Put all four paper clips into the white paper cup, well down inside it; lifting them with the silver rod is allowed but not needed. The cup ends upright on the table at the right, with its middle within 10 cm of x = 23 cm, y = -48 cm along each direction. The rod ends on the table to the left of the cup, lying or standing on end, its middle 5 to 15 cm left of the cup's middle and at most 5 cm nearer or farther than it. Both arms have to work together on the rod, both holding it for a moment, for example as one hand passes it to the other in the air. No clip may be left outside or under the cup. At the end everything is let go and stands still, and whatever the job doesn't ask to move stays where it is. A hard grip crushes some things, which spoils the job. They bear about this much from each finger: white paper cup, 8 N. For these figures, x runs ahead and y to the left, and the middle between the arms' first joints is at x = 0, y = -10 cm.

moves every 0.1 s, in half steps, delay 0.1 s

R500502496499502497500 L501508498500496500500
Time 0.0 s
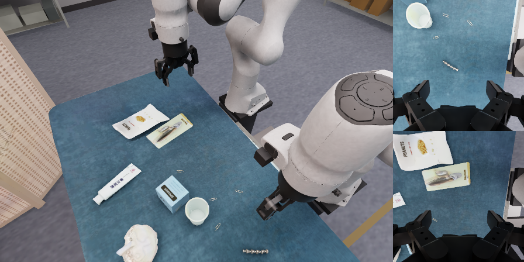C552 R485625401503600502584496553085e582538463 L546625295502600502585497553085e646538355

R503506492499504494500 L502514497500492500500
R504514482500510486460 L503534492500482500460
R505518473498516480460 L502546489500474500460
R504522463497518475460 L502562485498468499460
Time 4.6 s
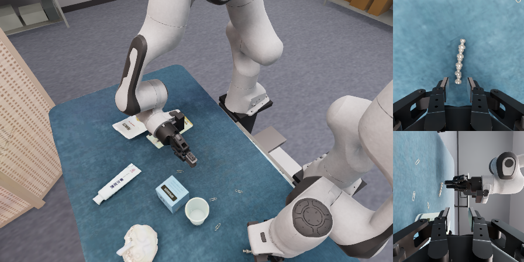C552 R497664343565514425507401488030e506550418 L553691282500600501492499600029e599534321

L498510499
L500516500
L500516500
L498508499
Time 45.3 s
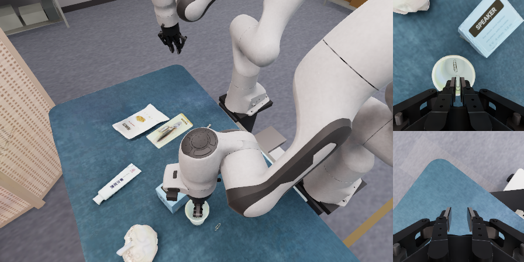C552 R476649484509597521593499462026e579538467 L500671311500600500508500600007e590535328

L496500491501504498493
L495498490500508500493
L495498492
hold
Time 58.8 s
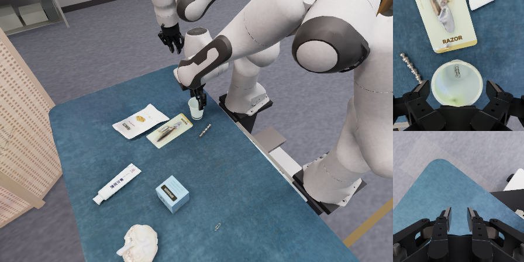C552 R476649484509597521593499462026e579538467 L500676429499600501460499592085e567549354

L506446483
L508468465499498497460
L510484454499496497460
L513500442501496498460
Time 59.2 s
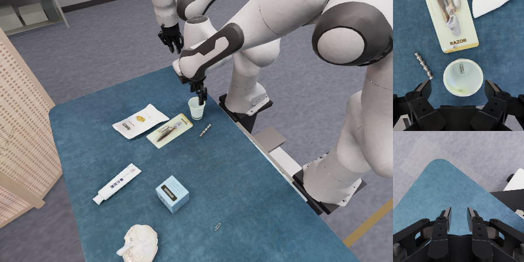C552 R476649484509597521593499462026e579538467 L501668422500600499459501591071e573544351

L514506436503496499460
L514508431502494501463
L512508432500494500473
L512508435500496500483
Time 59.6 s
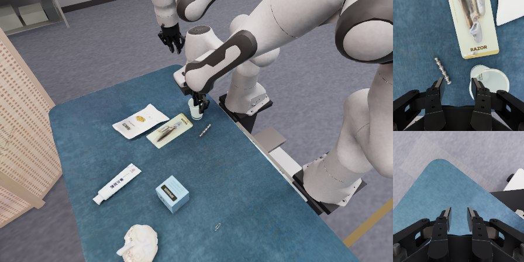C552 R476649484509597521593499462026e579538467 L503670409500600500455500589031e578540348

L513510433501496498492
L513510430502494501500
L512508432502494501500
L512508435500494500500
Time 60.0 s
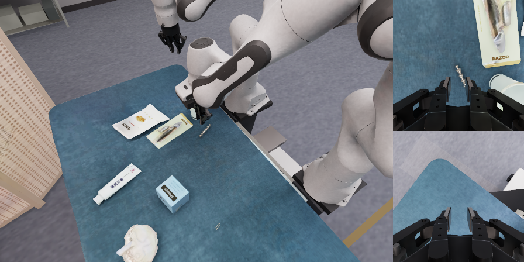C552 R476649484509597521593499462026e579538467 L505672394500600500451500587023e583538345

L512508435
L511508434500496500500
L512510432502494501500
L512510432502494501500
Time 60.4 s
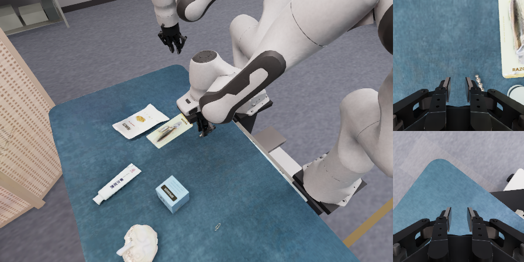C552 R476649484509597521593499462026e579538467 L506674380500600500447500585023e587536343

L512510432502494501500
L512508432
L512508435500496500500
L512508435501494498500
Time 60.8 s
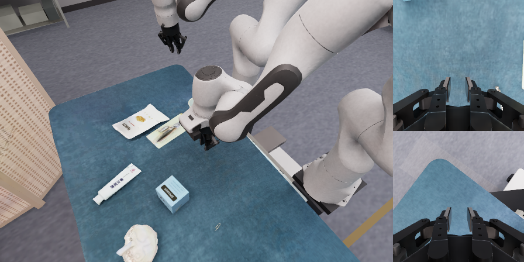C552 R476649484509597521593499462026e579538467 L508676366500600500444500583023e590535340

L511508434500494500500
L510510431500494500500
L512510432
L511510434500496500500
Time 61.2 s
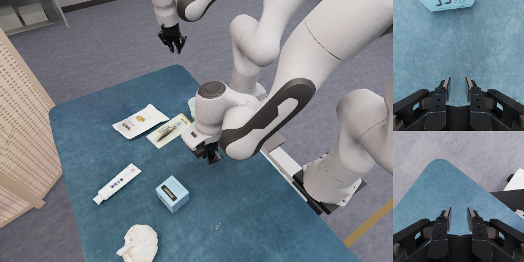C552 R476649484509597521593499462026e579538467 L510678352501600500441501580023e591534338

L511508434502494501500
L512508435502494501500
L513508433500494500500
L512510432
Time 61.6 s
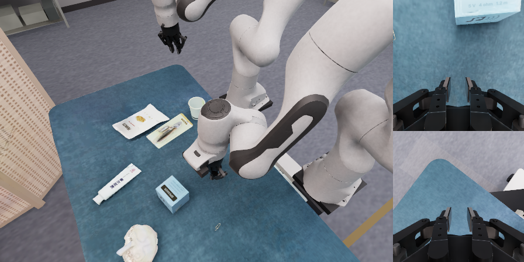C552 R476649484509597521593499462026e579538467 L512680338500600500436500577023e591534335

L511510434500496500500
L509510433500494500500
L511512434500494500500
L510512435
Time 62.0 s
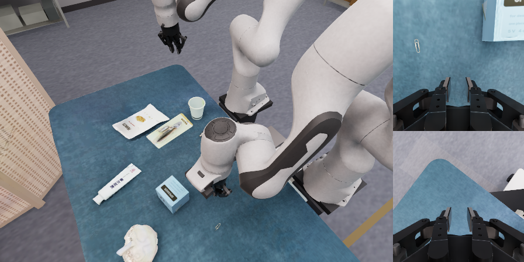C552 R476649484509597521593499462026e579538467 L514682324500600500433500574023e590535331

L511512434500496500500
L509512433500494500500
L507510436500496500500
L504508463
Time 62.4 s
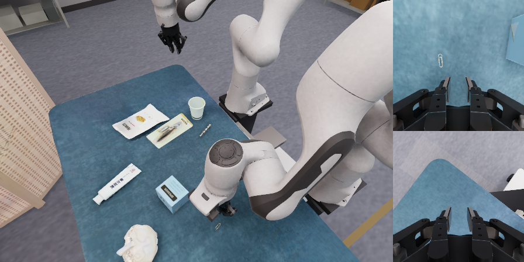C552 R476649484509597521593499462026e579538467 L516684310500600500431500572023e589536327

L504514472502498501500
L503518476
L506520468500498500500
L502510482
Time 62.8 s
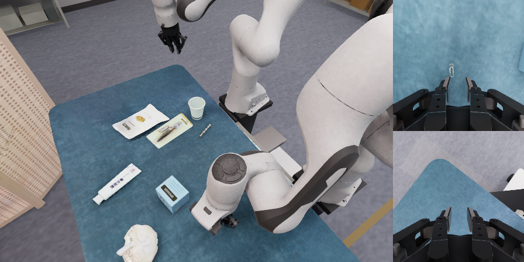C552 R476649484509597521593499462026e579538467 L517688304500600500429500571023e587537325

L499510494
L500514496
L503520492
L500516493500498500500
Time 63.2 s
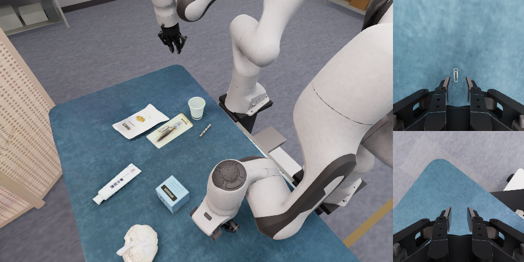C552 R476649484509597521593499462026e579538467 L517690302500600500429500571023e584538323

L500510496
L501512498
L501516498
L500512500
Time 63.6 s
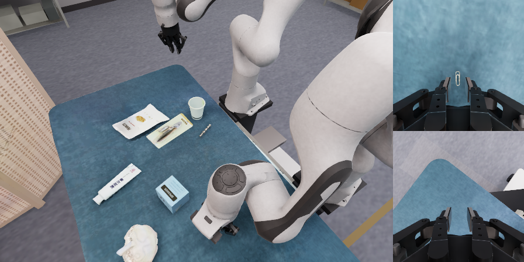C552 R476649484509597521593499462026e579538467 L517693302500600500429500570023e582539321

L500504500
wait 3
L503504499
L504512500
L504512500
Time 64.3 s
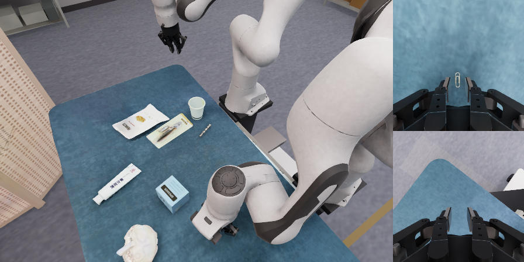C552 R476649484509597521593499462026e579538467 L517694302500600500429500570023e581540321

L500512500
L500510500
L500510500
L497510501
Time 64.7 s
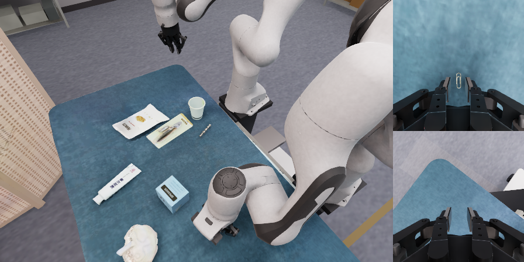C552 R476649484509597521593499462026e579538467 L517696302500600500429500570023e580541320

L498508499
L498508499
L500508500
L497508501
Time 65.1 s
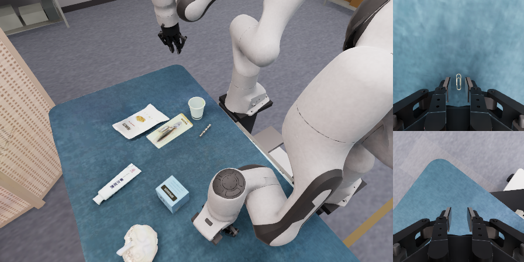C552 R476649484509597521593499462026e579538467 L517697302500600500429500570023e579542320

L500500500
hold
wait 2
L500500500500500500476
L498500499500500500476
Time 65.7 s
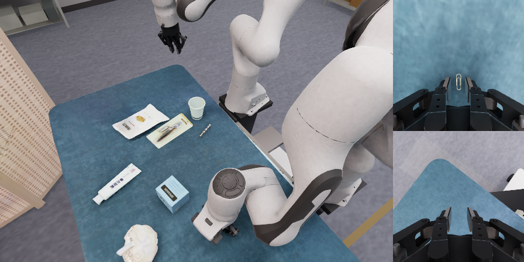C552 R476649484509597521593499462026e579538467 L517697302500600500429501570019e579542320

L497500501500500500481
L499502502500500500491
L500502500500500500493
L500502500500500500493
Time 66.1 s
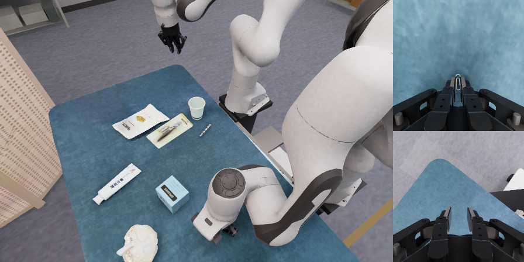C552 R476649484509597521593499462026e579538467 L517697302500600500429500570007e579541320

L500502500500500500493
L500494500
L500488500
L499472506
L500460512
L500458531500502500493
L500466542501504498493
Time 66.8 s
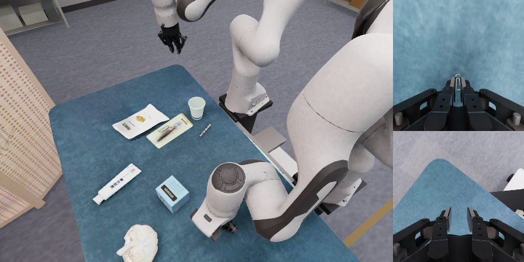C552 R476649484509597521593499462026e579538467 L516690304500600499429500571007e583539323

L498478560501504498493
L494482567500504500493
L493484568500506500493
L494484567
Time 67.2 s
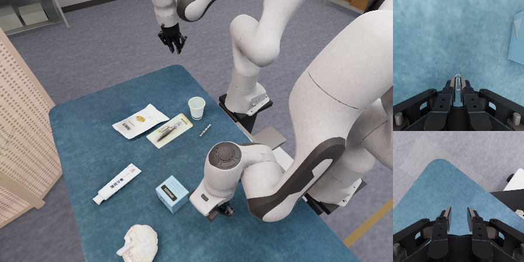C552 R476649484509597521593499462026e579538467 L515687318500600500432500574007e586536328

L494484562500504500493
L495484565500506500493
L497486566
L495484565498504499493
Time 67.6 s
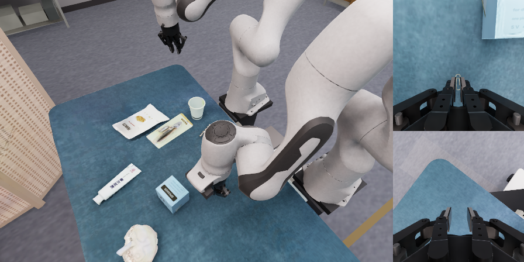C552 R476649484509597521593499462026e579538467 L513685332500600500435500576007e588535333

L493484564498506499493
L492484566498506499493
L493484564
L493484564500504500493
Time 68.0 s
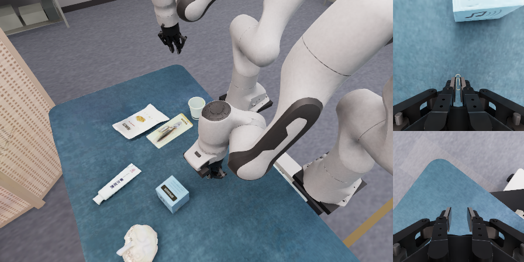C552 R476649484509597521593499462026e579538467 L511682346500600500438500578007e589535336

L493484564500506500493
L493486564500506500493
L493486564
L490486565498504499493
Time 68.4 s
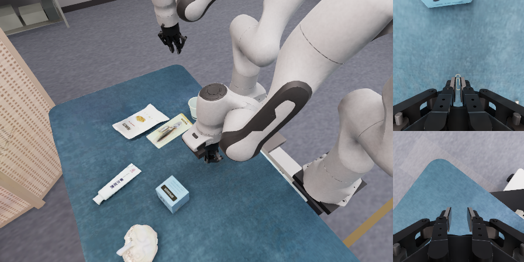C552 R476649484509597521593499462026e579538467 L510679360499600500441499581007e589535340

L490486565499506497493
L490488565498506499493
L491488563
L493488564500504500493
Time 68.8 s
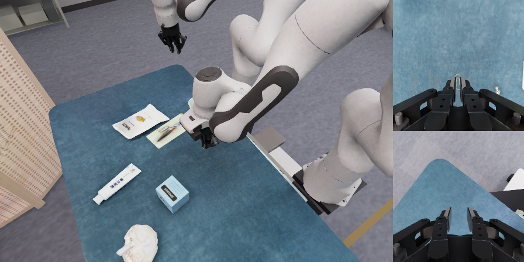C552 R476649484509597521593499462026e579538467 L508677374500600500444500583007e587536342

L491486563500506500493
L490486562498506499493
L491488563
L490488565498504499493
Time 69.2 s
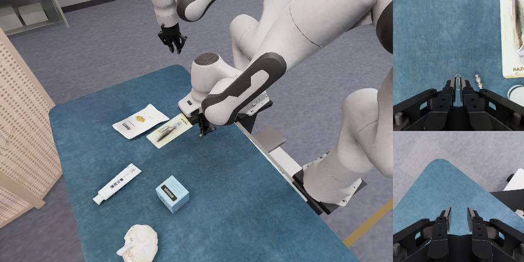C552 R476649484509597521593499462026e579538467 L506675388500600500447500585007e585537345

L490486565500506500493
L491486563
L490486565498504499493
L490488565498506499493
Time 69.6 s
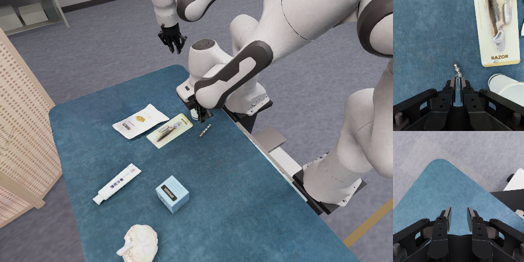C552 R476649484509597521593499462026e579538467 L505672402500600501451499587007e581539348

L489492564498506499493
L490494562497506501493
L492496535
L493496531
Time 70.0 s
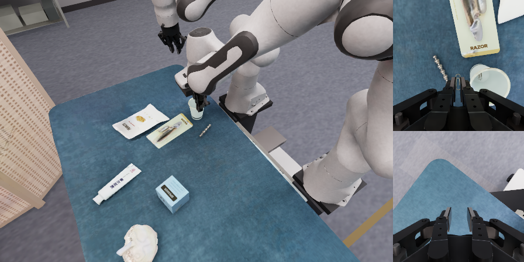C552 R476649484509597521593499462026e579538467 L503671414500600501454500589007e577542351

L492496528500502500493
L494498541
L498498527
L496498514497502501493
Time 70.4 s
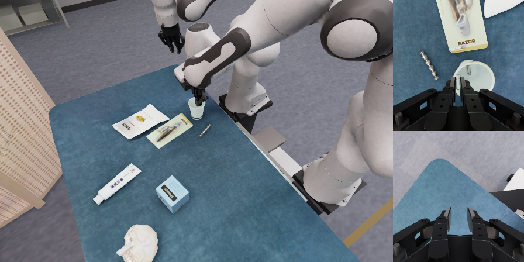C552 R476649484509597521593499462026e579538467 L502671422500600501455499589007e574544354

L494496513
L496498518
L495498516
L496498510497502501493
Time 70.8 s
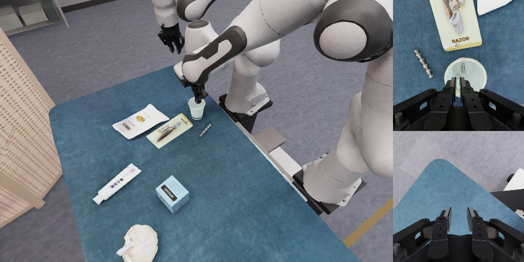C552 R476649484509597521593499462026e579538467 L502671425500600501456499590007e573545355

L496498507
L496498510
L496496510
L496496507
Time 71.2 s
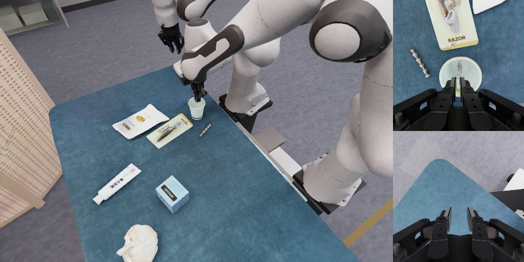C552 R476649484509597521593499462026e579538467 L501671428500600500457500590007e572546356

L499498502
hold
L498498496
L498496499
L498496499
hold
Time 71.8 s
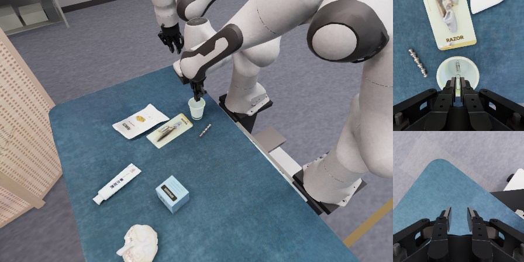C552 R476649484509597521593499462026e579538467 L501671428500600500457500590007e572546356

hold
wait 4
L498512499
L497522498
L496536500
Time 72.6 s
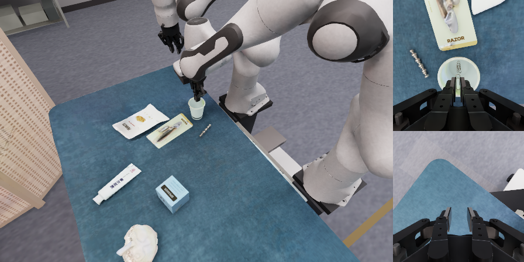C552 R476649484509597521593499462026e579538467 L501672428500600499457501590007e571547357

L496542502
L499532502
L498520503
L499508502502502501514
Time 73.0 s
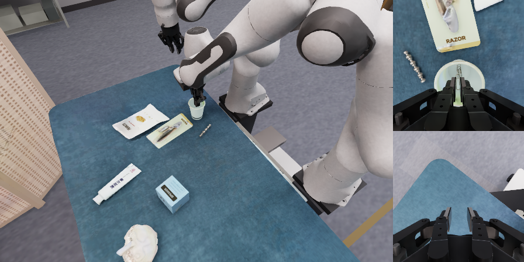C552 R476649484509597521593499462026e579538467 L501679428500600499457501590007e568549358

L499508502
L499506502
L499502502501500498493
L498490503501500498489
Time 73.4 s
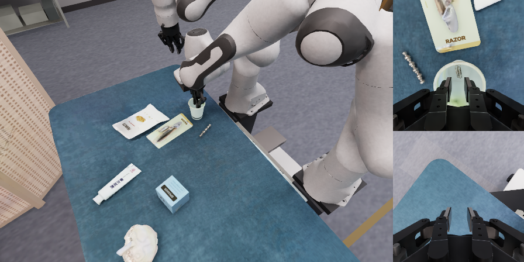C552 R476649484509597521593499462026e579538467 L501679427500600500457500590017e568549358

L499480502501500498493
L501458503
L503442499
L504436490
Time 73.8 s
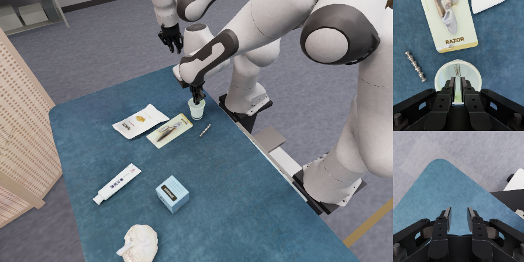C552 R476649484509597521593499462026e579538467 L500672428500600500457500590010e571547356

L502440482
L501452472501500498540
L500460469501500498540
L502476478501500498540
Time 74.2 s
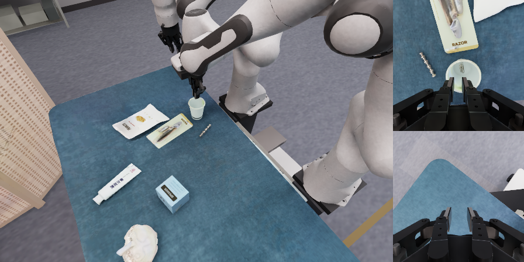C552 R476649484509597521593499462026e579538467 L500661423500600499457500590023e577542354

L502486485501502498540
L503496495501502498540
L503498499503500499540
L502500501502500501534
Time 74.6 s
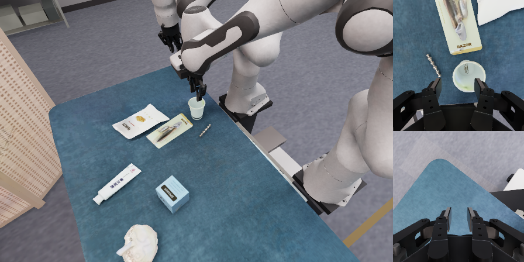C552 R476649484509597521593499462026e579538467 L500659421500600500457501590059e580541353

L503502502502500501525
L502502501500500500516
L499500502500500500507
hold
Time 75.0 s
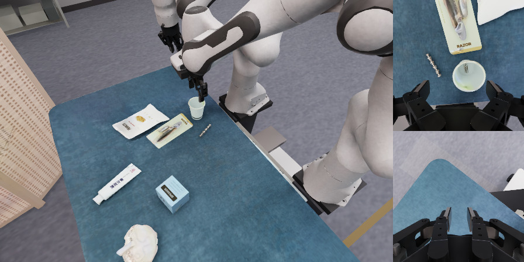C552 R476649484509597521593499462026e579538467 L500659421500600500457500590085e580540352

hold
hold
hold
hold
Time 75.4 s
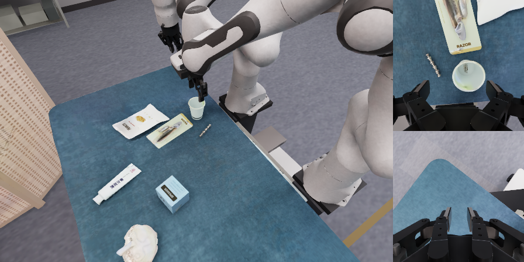C552 R476649484509597521593499462026e579538467 L500659421500600500457500590085e580540352

hold
hold
hold
hold
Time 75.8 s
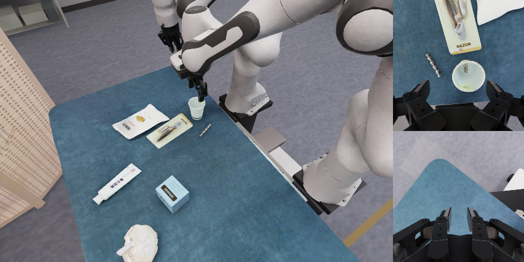C552 R476649484509597521593499462026e579538467 L500659421500600500457500590085e580541352

hold
hold
hold
hold
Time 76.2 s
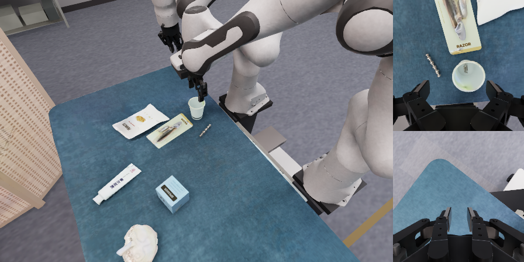C552 R476649484509597521593499462026e579538467 L500659421500600500457500590085e580541352

done
